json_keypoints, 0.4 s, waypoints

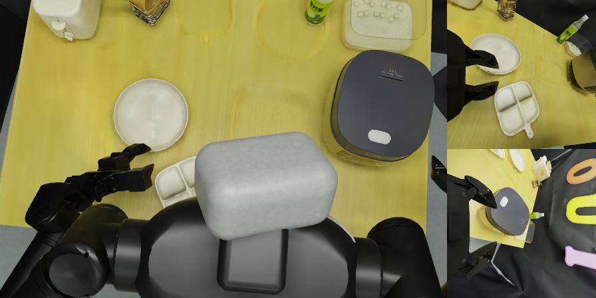R 261 -450 282, 74 30 -60, 38 -92 0, 92. L 206 246 87, 42 -40 -82, -91 -23 -35, 36. Camera 60 37 1268, 16 1 -99, 8 -100 0
{"right": {"points": [171.9, -485.9, 353.9, 239.3, -397.6, 281.8, 282.3, -501.5, 282.3]}, "left": {"points": [156.6, 294.4, 185.3, 181.0, 239.9, 77.5, 231.8, 252.6, 97.1]}}

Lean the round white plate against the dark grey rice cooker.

{"left": {"points": [169.0, 311.0, 182.6, 196.9, 256.2, 75.8, 247.5, 267.1, 98.3]}}
